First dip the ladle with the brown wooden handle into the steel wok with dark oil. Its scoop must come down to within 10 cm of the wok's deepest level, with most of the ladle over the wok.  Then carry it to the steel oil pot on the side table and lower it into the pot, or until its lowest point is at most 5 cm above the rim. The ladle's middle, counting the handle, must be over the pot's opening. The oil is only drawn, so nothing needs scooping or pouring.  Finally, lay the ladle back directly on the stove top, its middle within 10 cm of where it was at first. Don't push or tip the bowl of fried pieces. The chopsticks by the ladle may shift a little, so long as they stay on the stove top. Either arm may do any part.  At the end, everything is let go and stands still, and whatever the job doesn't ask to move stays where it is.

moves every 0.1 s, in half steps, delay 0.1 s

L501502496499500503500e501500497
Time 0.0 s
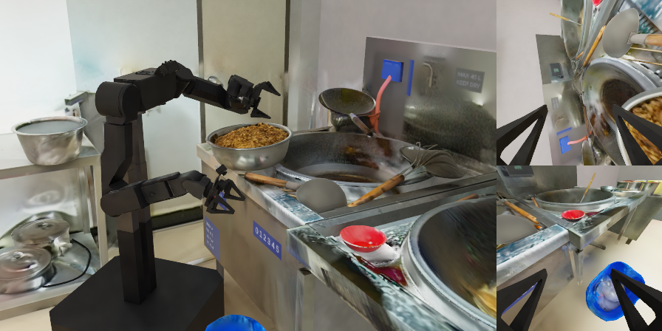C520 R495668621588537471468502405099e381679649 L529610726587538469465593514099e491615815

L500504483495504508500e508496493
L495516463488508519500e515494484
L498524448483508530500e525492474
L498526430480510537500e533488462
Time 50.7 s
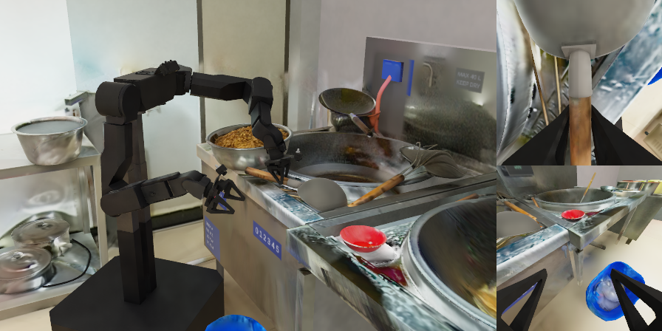C520 R495668621588537471468502405099e381679649 L535676690522596485450498413029e515595762

L498538535508496504490
L499532532508496504490
L501518521
L505506509
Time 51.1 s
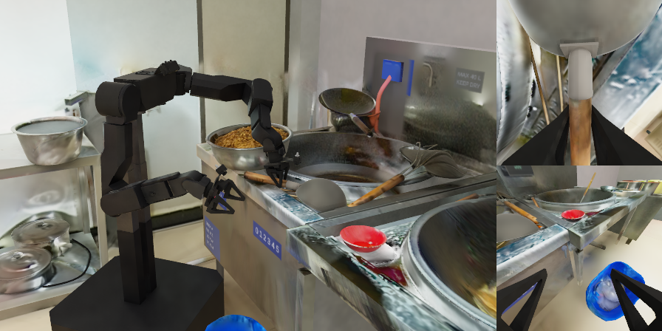C520 R495668621588537471468502405099e381679649 L534681694521597488451500413029e515597763

L503502503
hold
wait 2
L500500500500500500522
L501500502500500500522
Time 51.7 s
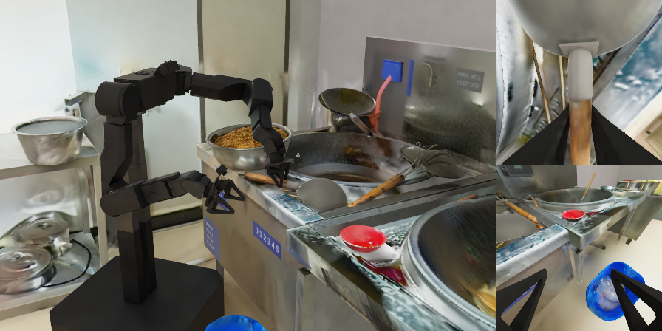C520 R495668621588537471468502405099e381679649 L535681694521597489451500413029e515597763

L501500502500500500520
hold
hold
hold
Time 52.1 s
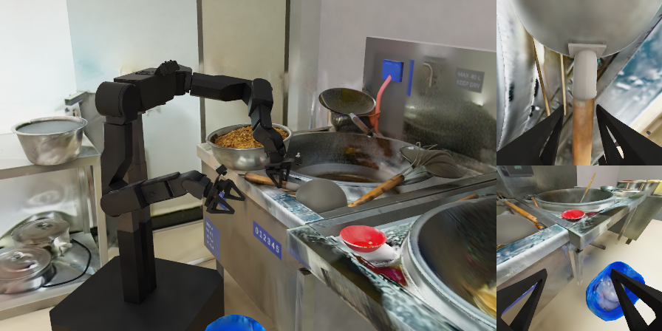C520 R495668621588537471468502405099e381679649 L535681695521597489452500412049e515597763

hold
L499486498
L497474499
L501444496
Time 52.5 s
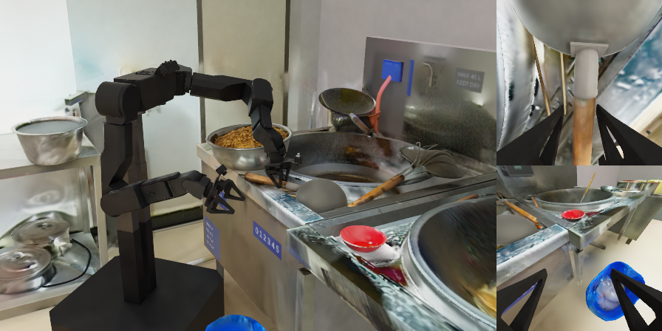C520 R495668621588537471468502405099e381679649 L535681695520597490452501412049e515596763

L497422492
L509388484494504496540
L508382482495504498540
L512376481495504498537
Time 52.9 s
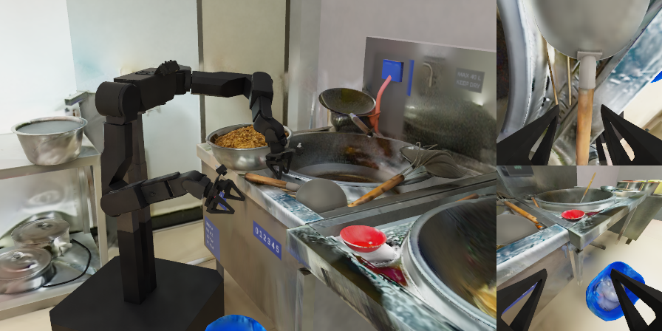C520 R495668621588537471468502405099e381679649 L536669696520598491452502412073e515588765

L513370476495504498517
L510388479495502498507
L506410481495502498500
L496450484
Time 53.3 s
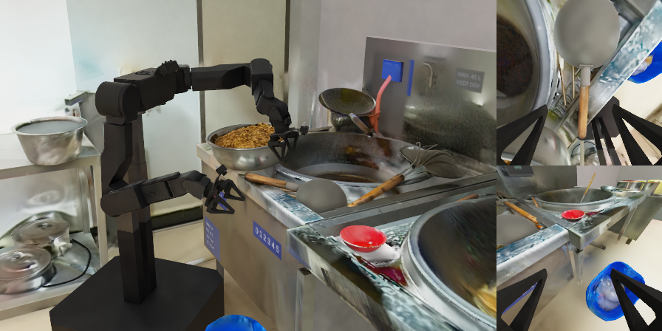C520 R495668621588537471468502405099e381679649 L539650695521597491453502412099e514575766

L495474487
L493484488
L493484488
L493484488
L493484488
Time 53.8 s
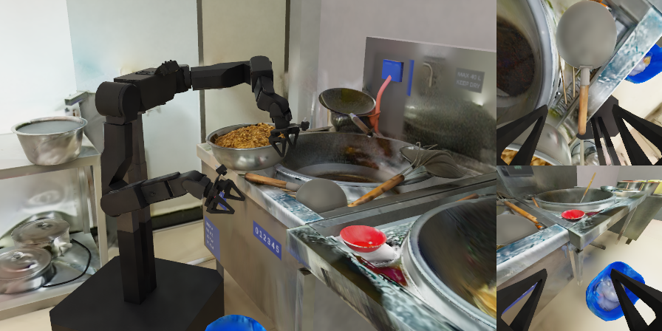C520 R495668621588537471468502405099e381679649 L540647694521597491453502412099e514573766

L496484489
L495488493
L494496496
L495500498
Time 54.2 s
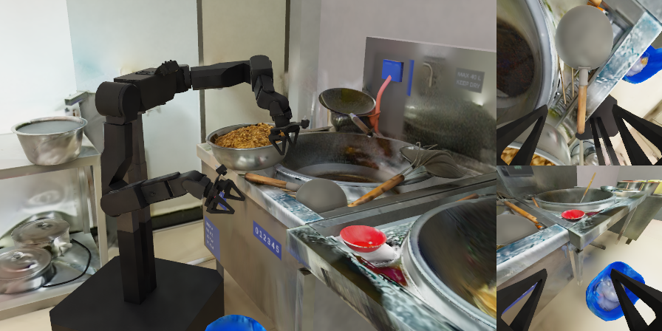C520 R495668621588537471468502405099e381679649 L540645694521597490452501412099e514572766

hold
hold
hold
hold
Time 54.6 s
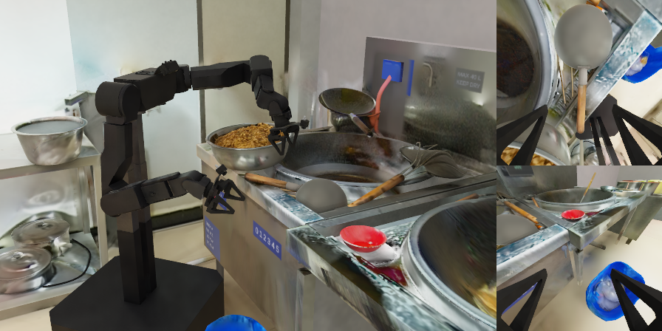C520 R495668621588537471468502405099e381679649 L539645693521597490452501412099e514572766

hold
hold
hold
hold
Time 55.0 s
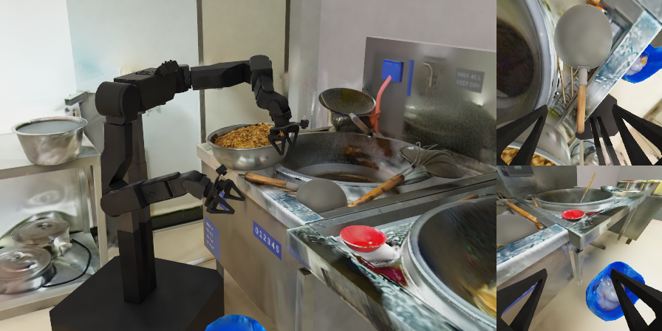C520 R495668621588537471468502405099e381679649 L539645693521597490452501412099e514572766

hold
hold
hold
hold
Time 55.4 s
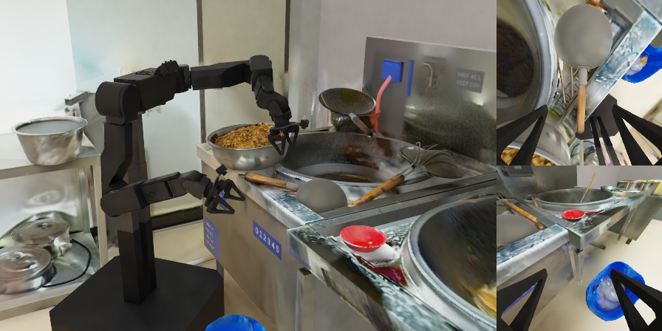C520 R495668621588537471468502405099e381679649 L539645693521597490452501412099e514572766

done
